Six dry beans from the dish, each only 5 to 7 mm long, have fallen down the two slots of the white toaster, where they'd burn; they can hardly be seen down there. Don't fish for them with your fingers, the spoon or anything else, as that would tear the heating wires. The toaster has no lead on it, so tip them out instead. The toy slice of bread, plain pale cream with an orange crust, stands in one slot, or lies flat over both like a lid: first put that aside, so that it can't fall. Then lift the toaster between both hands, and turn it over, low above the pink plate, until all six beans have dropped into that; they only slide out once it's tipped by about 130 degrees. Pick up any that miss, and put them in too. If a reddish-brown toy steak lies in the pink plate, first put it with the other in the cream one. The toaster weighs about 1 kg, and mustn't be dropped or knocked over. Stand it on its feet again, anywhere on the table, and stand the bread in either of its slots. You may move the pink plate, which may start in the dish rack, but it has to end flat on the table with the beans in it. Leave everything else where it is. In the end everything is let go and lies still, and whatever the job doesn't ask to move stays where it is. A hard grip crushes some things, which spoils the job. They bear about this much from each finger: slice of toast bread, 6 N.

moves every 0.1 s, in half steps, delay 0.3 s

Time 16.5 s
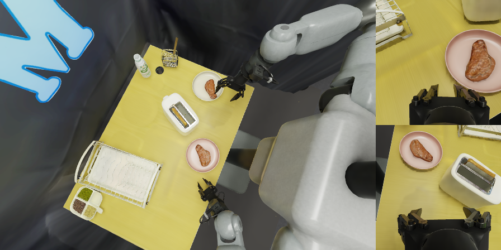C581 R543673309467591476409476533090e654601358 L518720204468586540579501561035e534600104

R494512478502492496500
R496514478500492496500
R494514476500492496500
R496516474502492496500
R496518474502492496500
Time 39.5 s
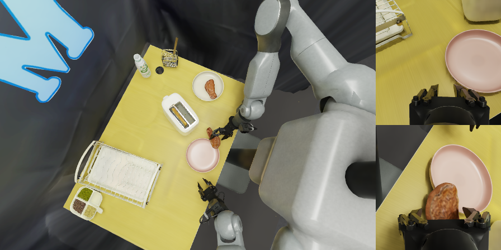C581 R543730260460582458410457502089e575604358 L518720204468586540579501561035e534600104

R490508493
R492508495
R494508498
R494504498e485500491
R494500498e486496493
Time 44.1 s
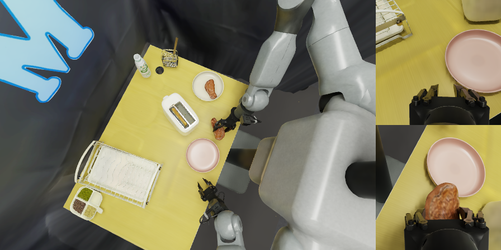C581 R546718272468588465405468507071e584585362 L518720204468586540579501561035e534600104

R498500528502504494500
R498500536505506492500
R498500536505506492500
R496500536504506494500
R496500534504506494500
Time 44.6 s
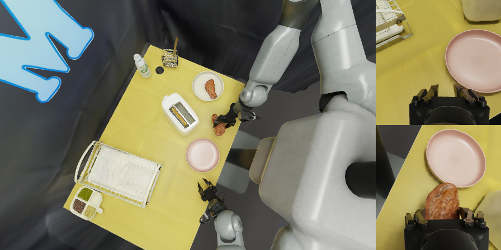C581 R547718279472590467404474510071e587581362 L518720204468586540579501561035e534600104

R496500526502504494500
R494500526504504494500
R494502532504506494500
R492502534504506494500
R492502536504506494500
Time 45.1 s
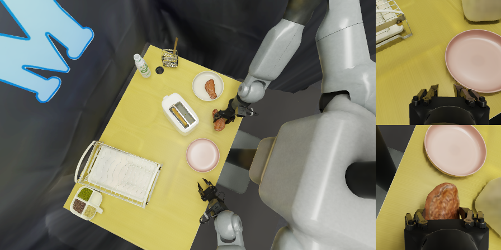C581 R547718285476593471403480513071e589577362 L518720204468586540579501561035e534600104

R492500534505506492500
R492500534505506492500
R490500527504504496500
R486502527504504496500
R488504529504504494500
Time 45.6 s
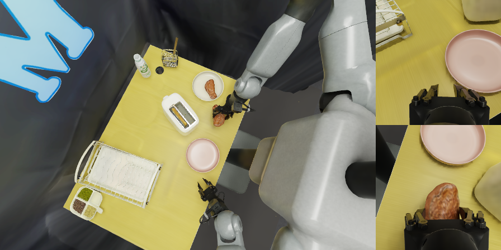C581 R547718293482595475403486518071e590574361 L518720204468586540579501561035e534600104

R484504533506504494500
R482502533506504494500
R482502531506506494500
R482502533506506494500
R484502527504504496500
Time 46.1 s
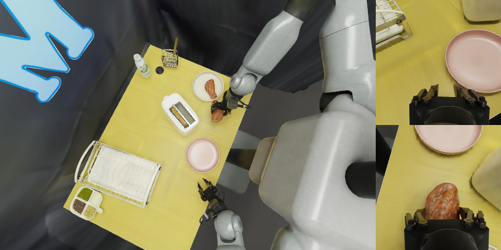C581 R545719299486597479403491521071e589572360 L518720204468586540579501561035e534600104

R482502527504504496500
R482502527504504494500
R478502529504504496500
R478502531504504496500
R482504529504504494500e477490488
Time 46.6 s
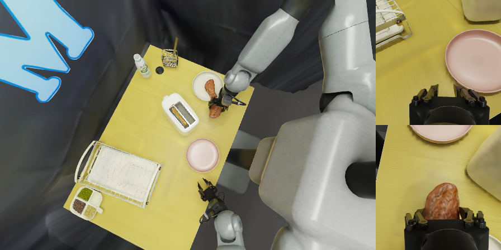C581 R543720306491598483403495525071e587571359 L518720204468586540579501561035e534600104

R480504529506504494500e473490486
R482504527506504496500
R484504527504504496500
R486502527502504494500
R482502529502504494500
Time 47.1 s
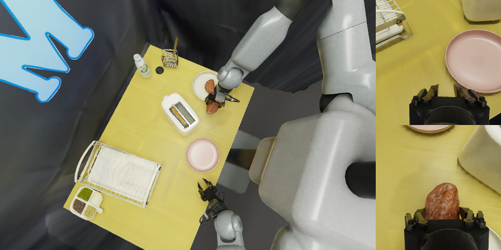C581 R538721314495599487404498529071e583570357 L518720204468586540579501561035e534600104

R480502529
R482502527502502496500
R486502529504504494500e479494489
R484502527504504494500
R486502527
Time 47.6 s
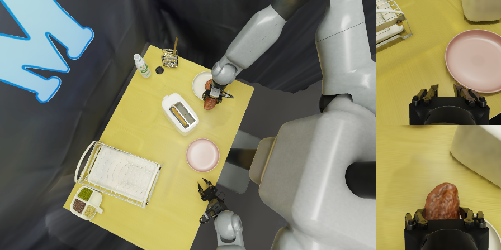C581 R536721319498599489405502532071e580569356 L518720204468586540579501561035e534600104

R488502529500502496500
R490502531500504494500
R488500533502504494500
R488500531502502494500
R488500529500502496500
